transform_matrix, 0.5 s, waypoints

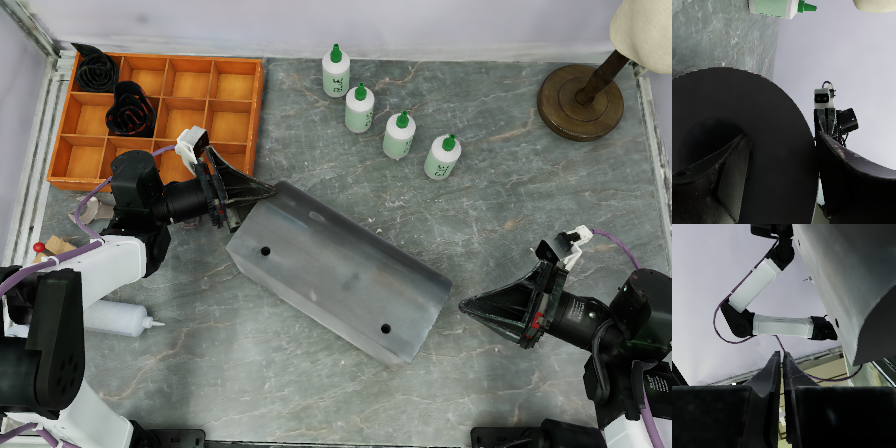R 204 -172 223, 45 88 -17, -29 -4 -96, 0. L 384 112 122, 37 -91 -19, 15 -14 98, 53. Camera 116 2 866, 29 0 -96, -1 -100 0
right matrix: 0.845 -0.290 0.450 0.204 -0.480 -0.038 0.876 -0.172 -0.237 -0.956 -0.171 0.223; gripper: 0.000
left matrix: 0.919 0.152 0.365 0.384 0.386 -0.142 -0.912 0.112 -0.087 0.978 -0.189 0.122; gripper: 0.053

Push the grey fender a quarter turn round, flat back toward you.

right matrix: 0.844 -0.291 0.450 0.204 -0.480 -0.037 0.876 -0.172 -0.239 -0.956 -0.171 0.224
left matrix: 0.941 0.071 0.330 0.364 0.336 -0.098 -0.937 0.095 -0.034 0.993 -0.116 0.142; gripper: 0.016
